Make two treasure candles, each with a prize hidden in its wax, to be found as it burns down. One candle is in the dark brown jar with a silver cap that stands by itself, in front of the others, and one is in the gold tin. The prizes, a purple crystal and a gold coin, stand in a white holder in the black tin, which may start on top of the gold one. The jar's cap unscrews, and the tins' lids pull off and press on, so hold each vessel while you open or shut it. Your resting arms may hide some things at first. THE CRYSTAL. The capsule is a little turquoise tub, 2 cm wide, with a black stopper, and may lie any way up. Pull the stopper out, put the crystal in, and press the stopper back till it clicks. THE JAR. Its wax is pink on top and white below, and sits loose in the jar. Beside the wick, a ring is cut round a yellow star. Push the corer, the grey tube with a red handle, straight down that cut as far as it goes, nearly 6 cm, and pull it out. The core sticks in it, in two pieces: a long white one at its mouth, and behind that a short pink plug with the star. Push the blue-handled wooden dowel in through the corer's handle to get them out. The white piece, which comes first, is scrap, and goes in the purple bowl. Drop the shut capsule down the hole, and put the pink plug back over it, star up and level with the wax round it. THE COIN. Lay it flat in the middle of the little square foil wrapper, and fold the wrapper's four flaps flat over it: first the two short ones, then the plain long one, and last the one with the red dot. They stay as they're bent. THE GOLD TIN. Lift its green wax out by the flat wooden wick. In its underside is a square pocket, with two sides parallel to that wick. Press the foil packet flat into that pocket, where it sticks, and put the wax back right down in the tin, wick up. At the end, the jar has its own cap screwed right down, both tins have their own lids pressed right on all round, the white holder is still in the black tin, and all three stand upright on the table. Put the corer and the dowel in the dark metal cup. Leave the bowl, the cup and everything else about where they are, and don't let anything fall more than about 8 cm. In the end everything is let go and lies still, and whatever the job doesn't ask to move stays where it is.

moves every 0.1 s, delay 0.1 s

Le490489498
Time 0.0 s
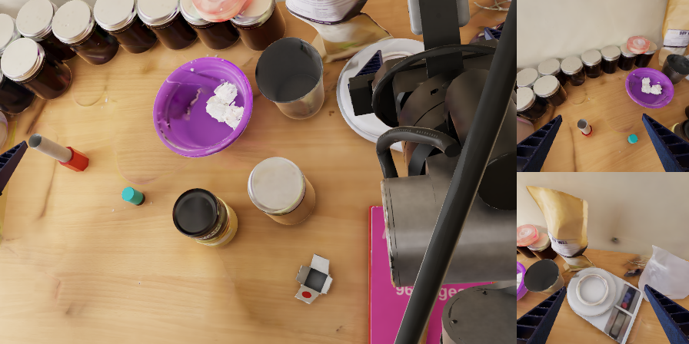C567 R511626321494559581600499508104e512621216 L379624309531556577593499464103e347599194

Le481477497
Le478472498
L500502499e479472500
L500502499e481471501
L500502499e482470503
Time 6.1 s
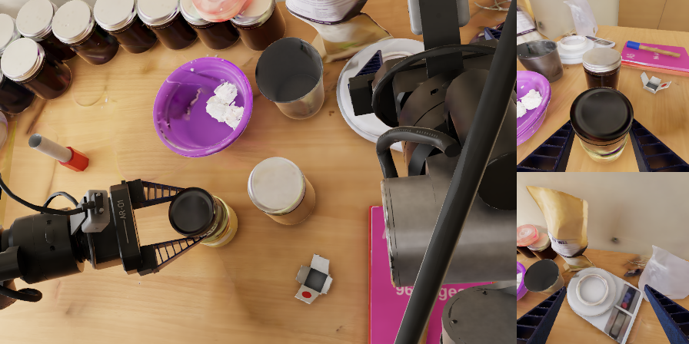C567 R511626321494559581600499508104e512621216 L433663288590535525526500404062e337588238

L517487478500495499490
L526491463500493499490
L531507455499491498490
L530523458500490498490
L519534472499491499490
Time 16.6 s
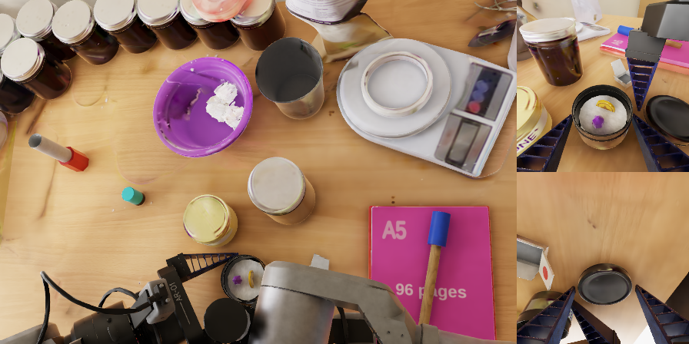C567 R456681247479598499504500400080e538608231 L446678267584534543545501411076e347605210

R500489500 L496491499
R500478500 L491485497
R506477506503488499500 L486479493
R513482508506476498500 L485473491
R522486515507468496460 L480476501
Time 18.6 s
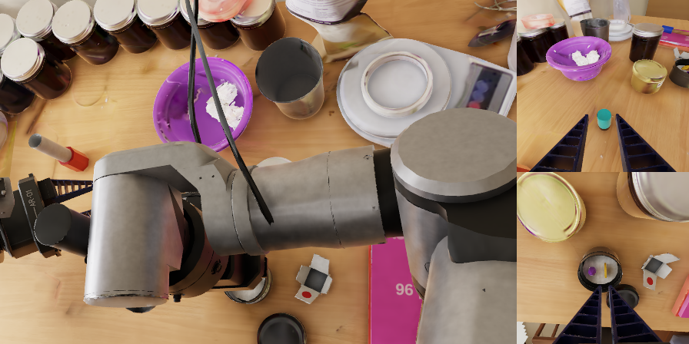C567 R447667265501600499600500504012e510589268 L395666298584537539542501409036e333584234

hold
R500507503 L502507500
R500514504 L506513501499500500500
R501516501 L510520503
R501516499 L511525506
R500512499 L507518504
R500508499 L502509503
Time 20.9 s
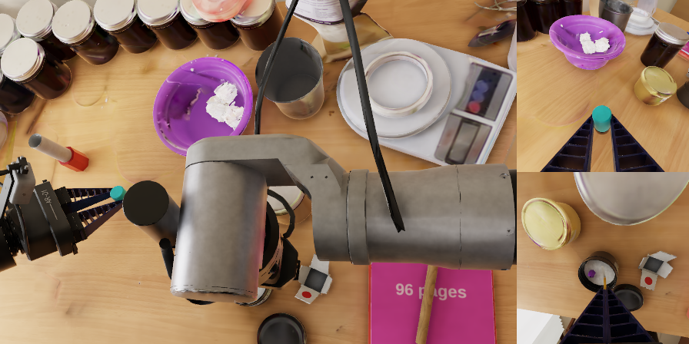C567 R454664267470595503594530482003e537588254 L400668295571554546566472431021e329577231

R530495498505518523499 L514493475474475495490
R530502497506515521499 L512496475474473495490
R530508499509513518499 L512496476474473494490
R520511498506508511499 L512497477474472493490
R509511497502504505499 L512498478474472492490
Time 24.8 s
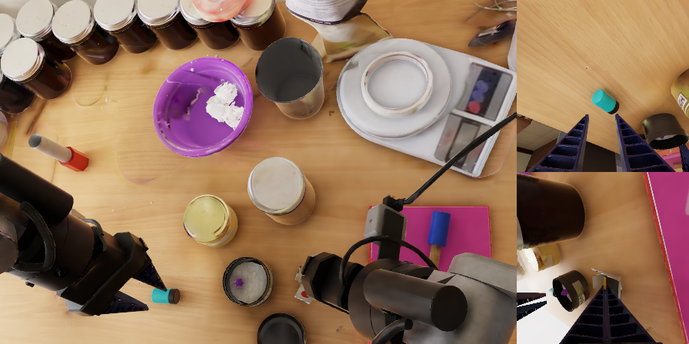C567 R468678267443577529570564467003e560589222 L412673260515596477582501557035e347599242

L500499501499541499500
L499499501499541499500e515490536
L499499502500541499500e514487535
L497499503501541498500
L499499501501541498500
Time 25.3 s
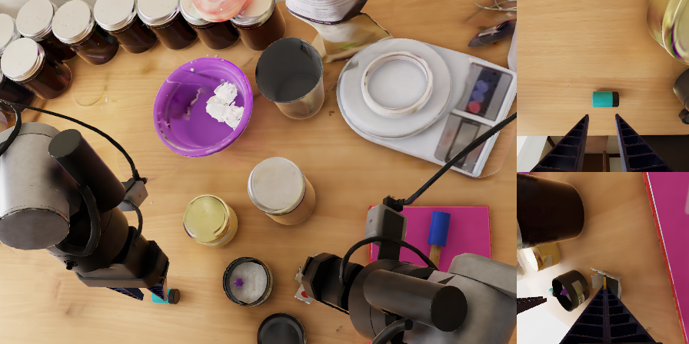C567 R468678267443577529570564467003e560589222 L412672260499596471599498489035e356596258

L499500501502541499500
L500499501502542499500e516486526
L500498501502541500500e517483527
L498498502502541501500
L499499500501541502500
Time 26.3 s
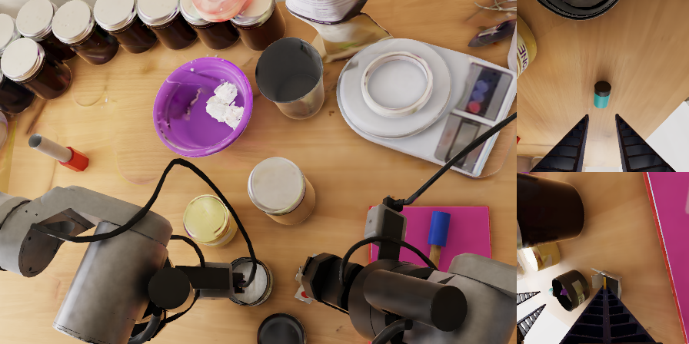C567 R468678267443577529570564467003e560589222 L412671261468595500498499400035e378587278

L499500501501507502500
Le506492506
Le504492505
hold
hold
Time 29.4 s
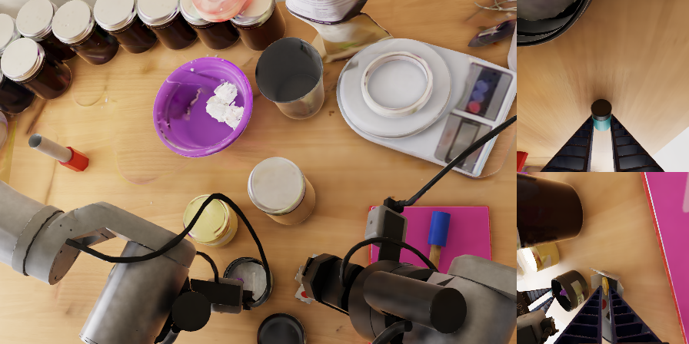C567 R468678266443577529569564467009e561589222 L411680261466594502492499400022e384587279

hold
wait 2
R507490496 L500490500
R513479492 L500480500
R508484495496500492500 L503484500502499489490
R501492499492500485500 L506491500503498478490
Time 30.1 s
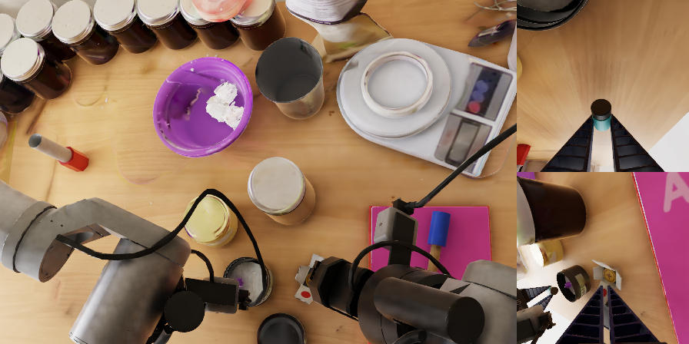C567 R472674263448581526573558464008e561587224 L412675262472596504492502400022e377583278

R494491505493499483500 L507493495503497474490
R494493505492499481500 L510494494503497473490
R492493505492499480540 L509496492501497473490
R494494505492499478540 L508497492501497473490
R495496505492499480535 L508498492501497473490
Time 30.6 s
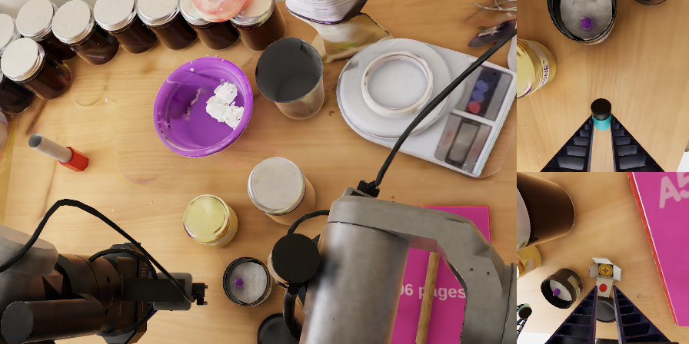C567 R470671264481598509588521456041e548593241 L417672262522597508500508400022e349574267

R496497506493499483517 L508499492501497473490
R499499505495500488506 L507501494501497473490e468491454
R499500504497500492500 L505502495500497473490
R501501501499500495500 L504503496500497475490
Re498492508 L503504497500497476490
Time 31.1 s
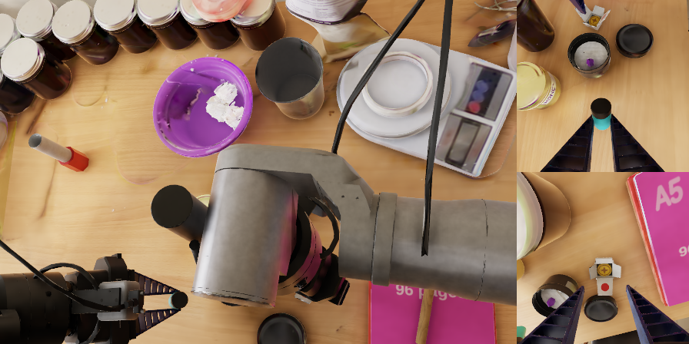C567 R468670266500600500590500456057e533595255 L423672259565576509507507400022e333571248

Re501491507 L504505497500497475490
R501499502 L503507498500497474490
L500508499500498478490
L497509500499498482490
L498513501499499490490
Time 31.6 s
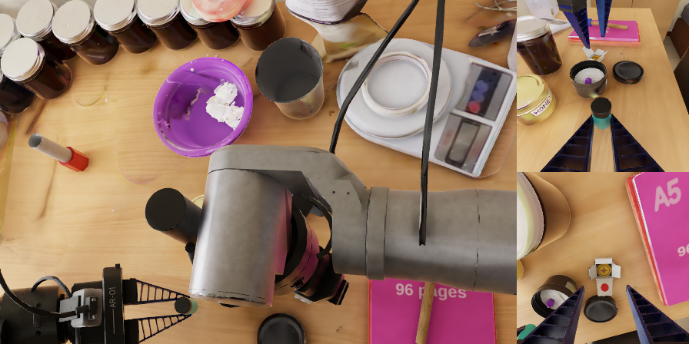C567 R468670266501600500590499456057e532593257 L427673257593535511511500401022e334586232

L497519501
Re501493505 L499513500
Re501492506 L499509499
L500504499
hold
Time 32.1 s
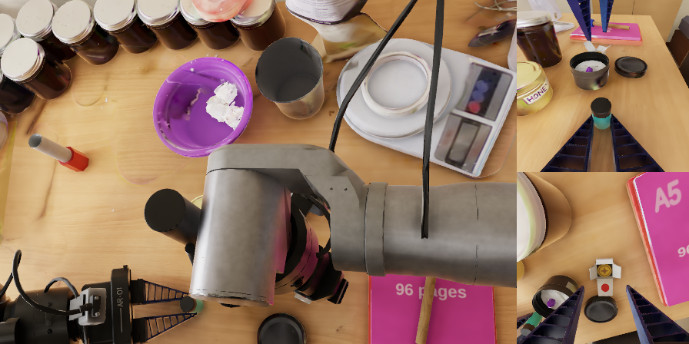C567 R468670266501600500590499456057e532592258 L426679258593534511512499401022e337593232

hold
hold
R500508500
R500514501499499501500
R501519499
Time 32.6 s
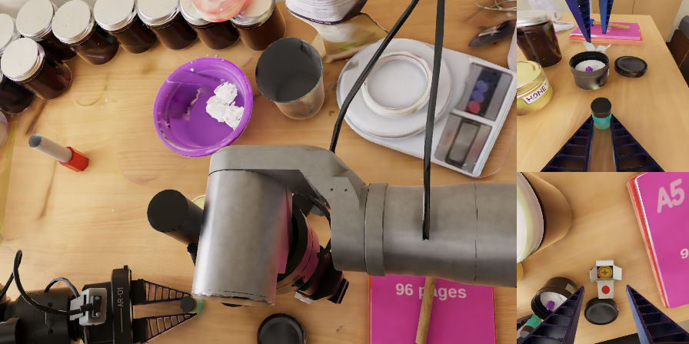C567 R468673266500600500590500457057e532592258 L426679258593534511512499401022e338593232

R501521499
R500517498
R500512499
R500505499500500500488
R500501499500500500488
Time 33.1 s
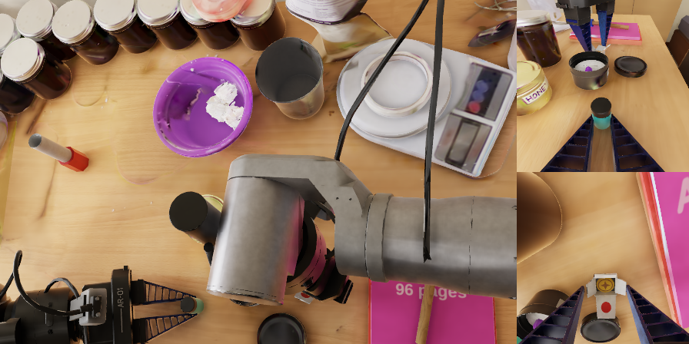C567 R468679266500600500590500457055e532595256 L426679258593534511512499401022e338593232

R500498499500500500482
R500497499500500500487
R500495500500500500494
R500493501
R499494502501500500488
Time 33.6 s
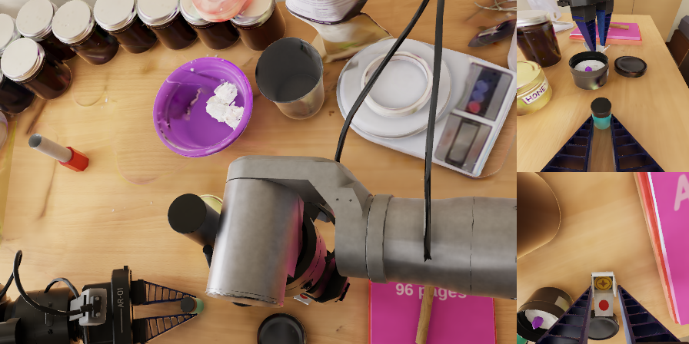C567 R469678266500600499590499457035e532594256 L426679258593534511512499401022e338593232

R499497501501500500488
R500500501500500500487
R500501501500500500492
R500502501500500500490
R499503500500500500493
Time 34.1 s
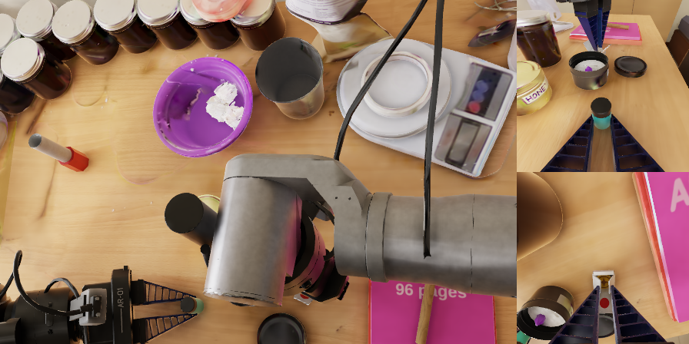C567 R469678266500600500590499457015e532594256 L426679258593534511512499401022e338593232

R500506500
R500507499
R500505499
R499502499
R500493499
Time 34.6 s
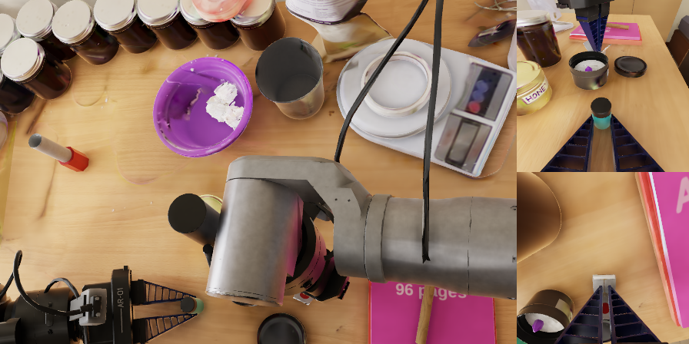C567 R468679266500600500590499457010e532594257 L426679258593534511512499401022e338593232

R500484499
R499478502
R499477502
R499486502
R499496502
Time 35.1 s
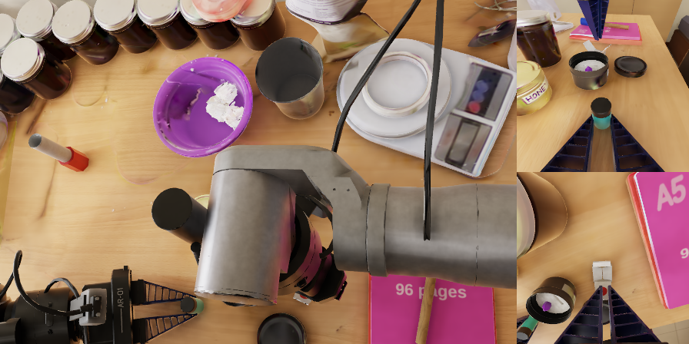C567 R469671266500600499590499457010e533592258 L426679258593534511512499401022e338593232

hold
hold
R503498509
R506496517
R509499526
R510502528
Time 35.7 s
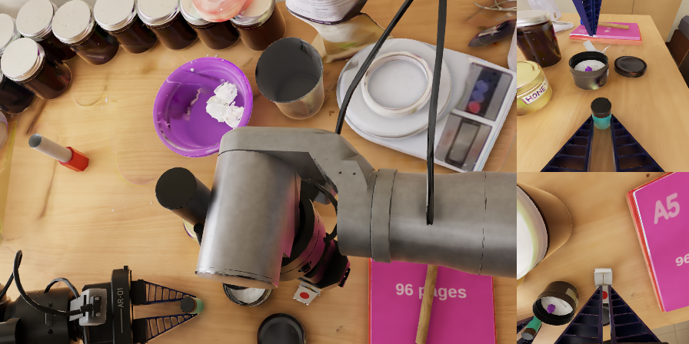C567 R471670271500600499591499458010e533590259 L426679258593534511512499401022e338593232

R508508520
R503512510
R500514500
R499513496
R496506488
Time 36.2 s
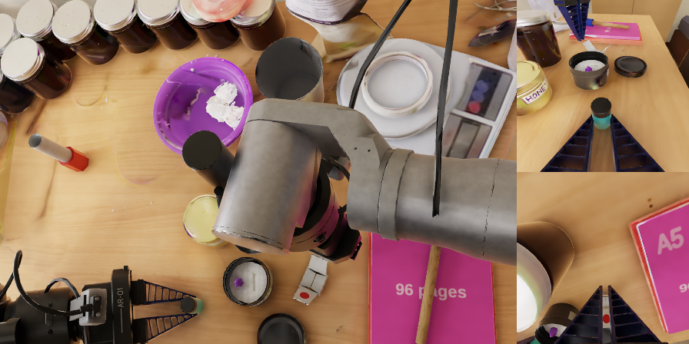C567 R473676276500600500590500457010e533590259 L426679258593534511512499401022e338593232

R493500483
R491497479
R491497480
R493502483
R495507487
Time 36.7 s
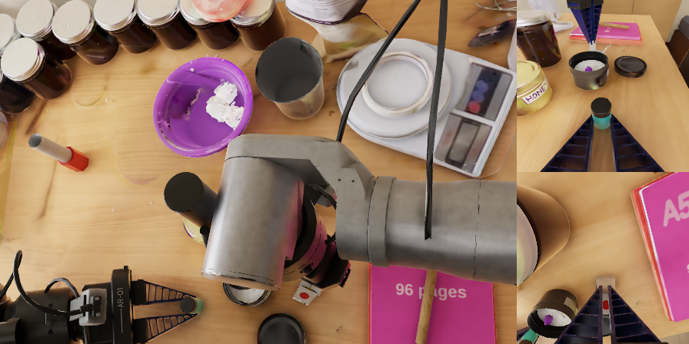C567 R469675268500600500590500457010e532593258 L426679258593534511512499401022e338593232

R497511491
R497513494
R500508497
R500503498
R500492497
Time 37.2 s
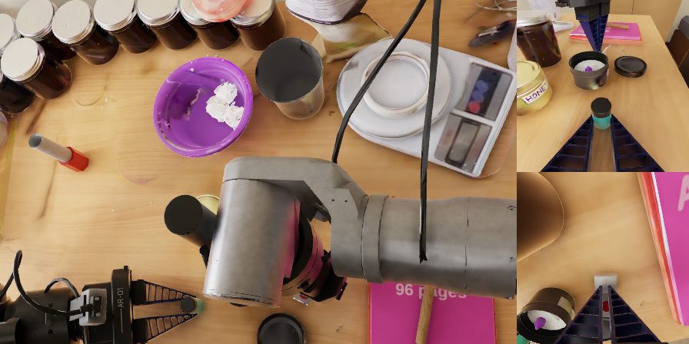C567 R468679266500600500590500457010e531594257 L426679258593534511512499401022e338593232

R499482496
R495477492
R492477486
R489489477
R486499473
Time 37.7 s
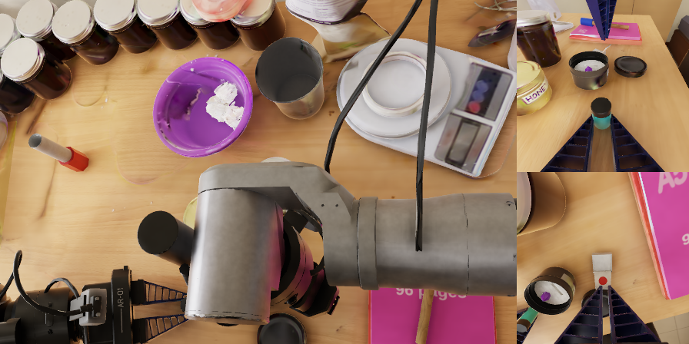C567 R466671261501600500590499456010e531593258 L426679258593534511512499401022e338593232

R492503480
R498501493e498498503
Re500496504
hold
hold
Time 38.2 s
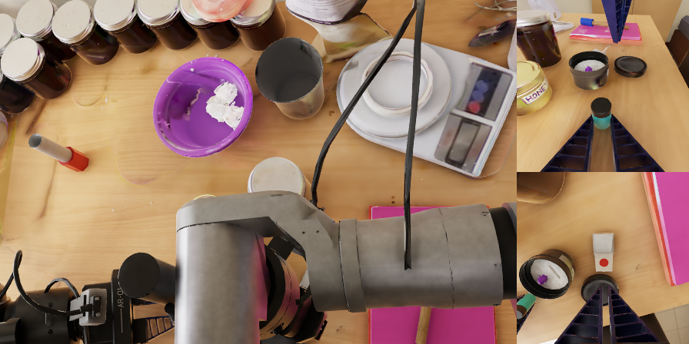C567 R463671255501600500590499457010e528595258 L426679258593534511512499401022e338593232

hold
R499506499
R498511498
R500513499
R502512502
R505506510
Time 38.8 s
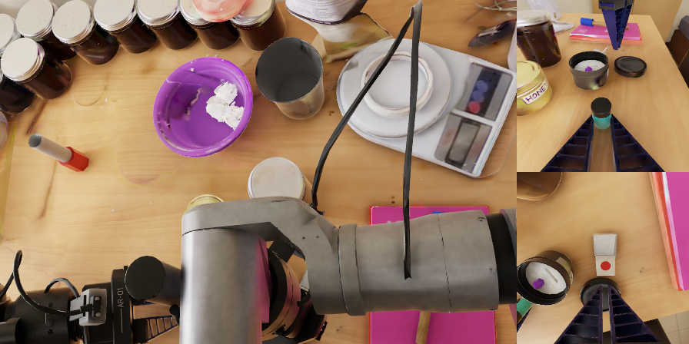C567 R463675255500600500590500457010e528596257 L426679258593534511512499401022e338593232

R508500516
R508496521
R508496521
R507501517
R505506513
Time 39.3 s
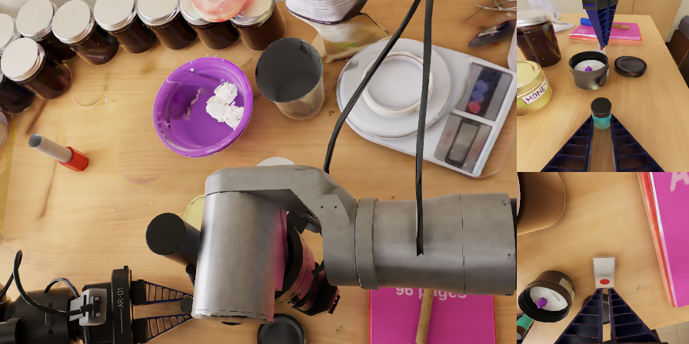C567 R467675264500600499590499457010e531593258 L426679258593534511512499401022e338593232

R503510508
R503513505
R502509501
R501503500
R501496499
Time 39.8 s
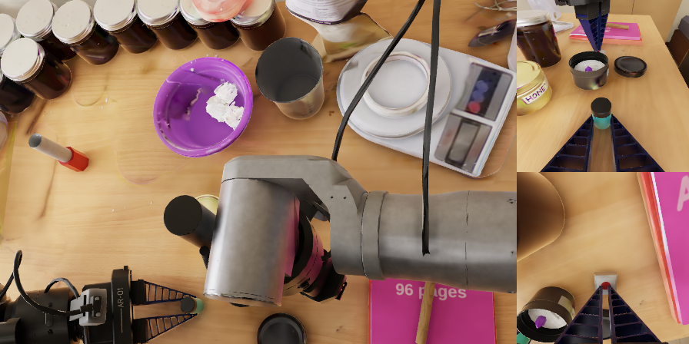C567 R468678266500600500590500457010e531593258 L426679258593534511512499401022e338593232

R500489498
R499483500
R499481502
R500488502
R500496502
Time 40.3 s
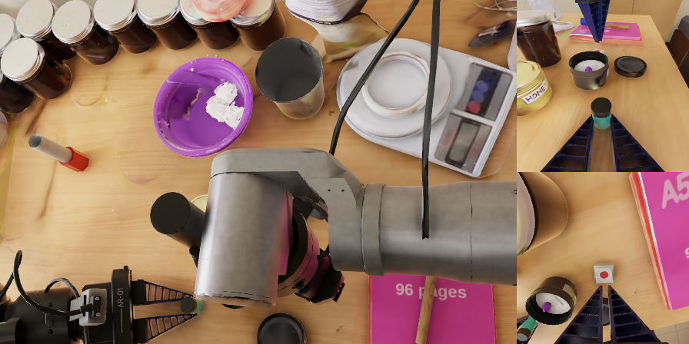C567 R468672265500600499590499457010e532591259 L426679258593534511512499401022e338593232

hold
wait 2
R497491500501507501500
R495483500501515502500
R480480496500524504526
R467479492500531506526
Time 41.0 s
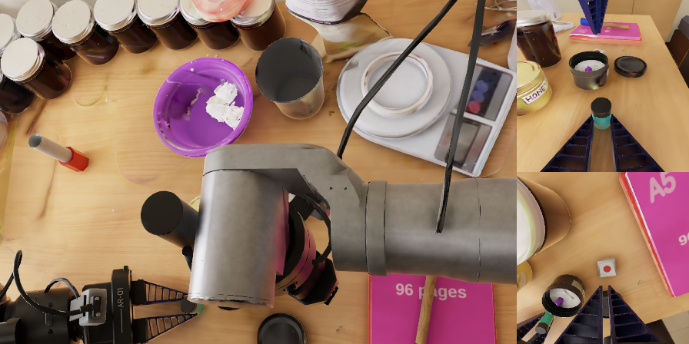C567 R465666265498600501578502437021e530593258 L426679258593534511512499401022e338593232

R454487489499535507514
R449496487498539508500
R448503486496540508500e469520493
R448507486495539508500e467518492
R455510489496534506500
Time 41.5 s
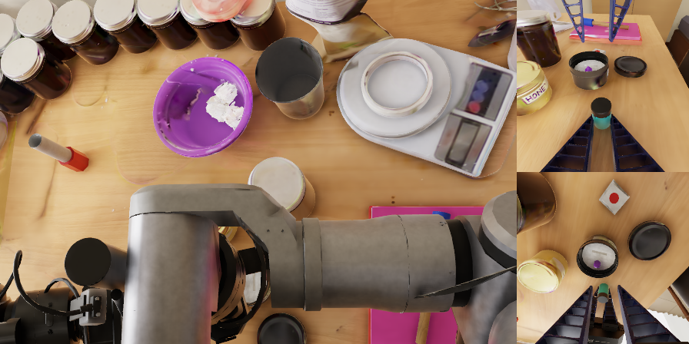C567 R438664262485599504514506401035e518602255 L426679258593534511512499401022e338593232

R461511487495530506500
R473509491496522504500
R482507493497514502500e488502499
R492504497498507501500e495497505
hold
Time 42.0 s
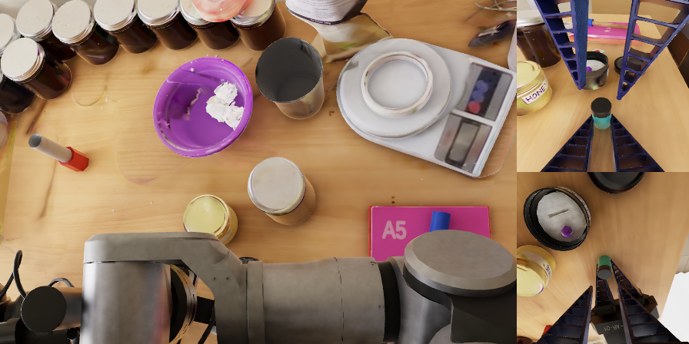C567 R424667258479598505477500403035e508608251 L426679258593534511512499401022e338593232

hold
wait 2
R501506500
R502512500
R503517499
R501517499e501499502
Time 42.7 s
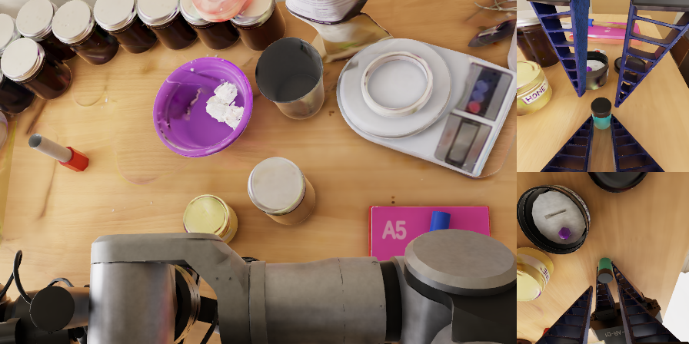C567 R425671259479598505478500403035e508608251 L426679258593534511512499401021e338593232

R501512499e500497504
R501507500
R501504499500500499466
R501502500500500499466
R500500500500500500479
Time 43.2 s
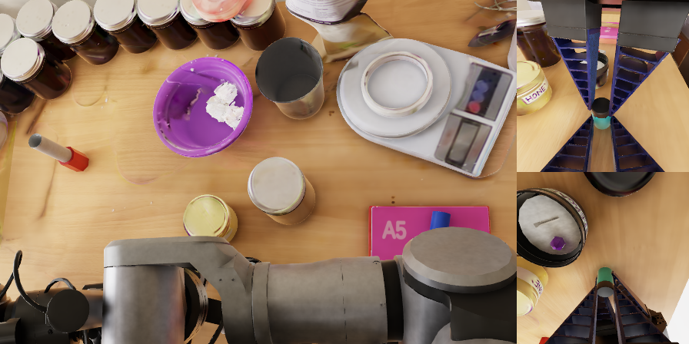C567 R425675258480598505478500403022e509607251 L426679258593534511512499401021e338593232

R500500500500500500479
R500500500500500500479
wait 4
R500495500
R500490500
R499489500
R497489501 L497503501
R497489503 L495505501
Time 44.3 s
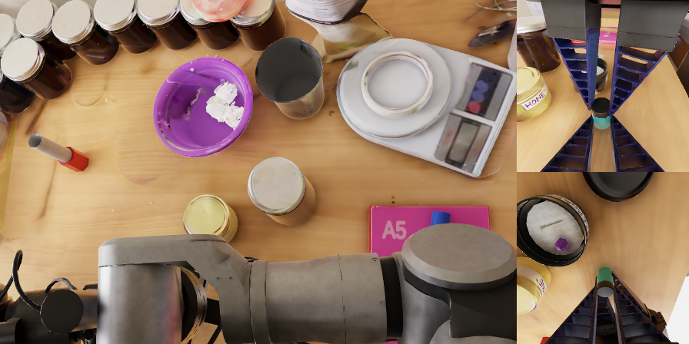C567 R426673258482598504477500403022e509606253 L427677257594532510511499401021e338593232

R497488506e502491510 L494507501500499503490
R503496520e510489512 L493509500500499504490
R509505532501499503490 L492511498500499504490
R509509530 L492510495499500504490
R511511526504503498490 L494509491499501503490
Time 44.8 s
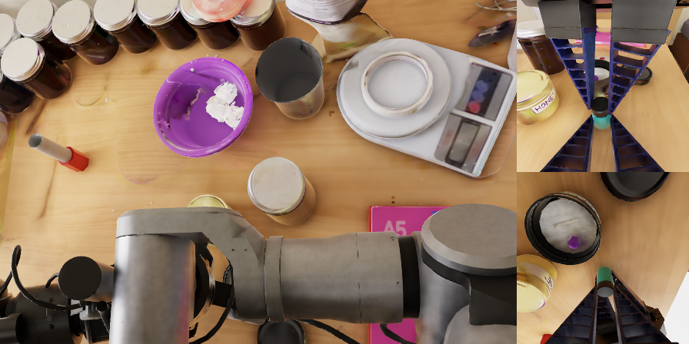C567 R427673262476597500481496402022e512604255 L427677261594533514514501401022e338593232

R512515522504503497490 L495507487
R513519521504503497490 L496505486
R515518520504504496490 L499502486
R517518520504504495490 L501500486498503499490
R517518521504503495490 L501500486498503499490
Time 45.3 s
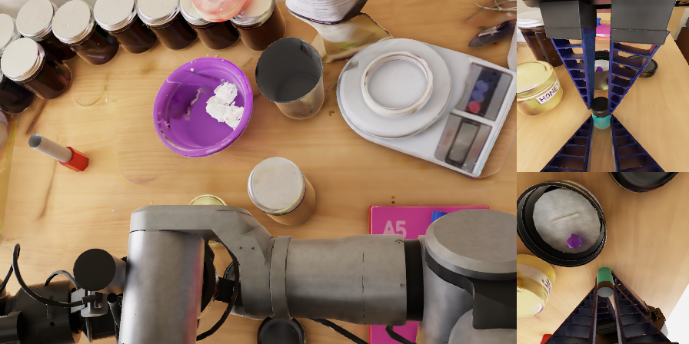C567 R425675262474597501480496402022e513605254 L426679262593535514515501401022e338593232

R517518521503502495490 L501500486
R517518521503502495490 L501500486
R517518521503503495490 L501500486
R518518521503503495490 L501500486
R518518521503503495490 L501500486
R517518521503503495490 L501500486
R517518521503503495490 L501500486
R518518521503503495490 L501500486
R518518521503503495490 L501500486
R517518521503503495490 L501500486
R517517521503503495490 L501500486
R518518521503503495490 L501500486
R500500500500500500490 L501500486
L501500486
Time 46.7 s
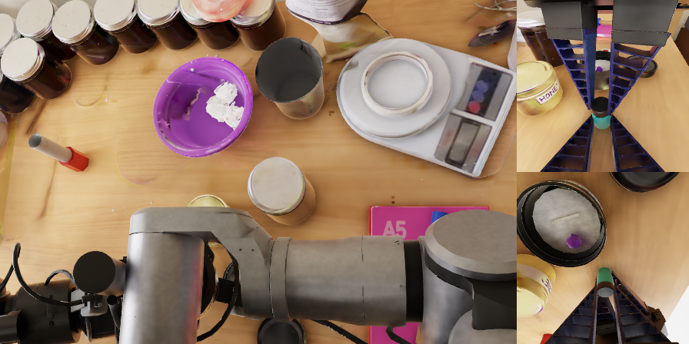C567 R425675262474597501481496402022e513605254 L426679261593535514514501401022e338593232

R502496503 L501500487
R502496505 L501500489
R501497507 L501501491
R501498508 L500501492
R501498508 L500502492
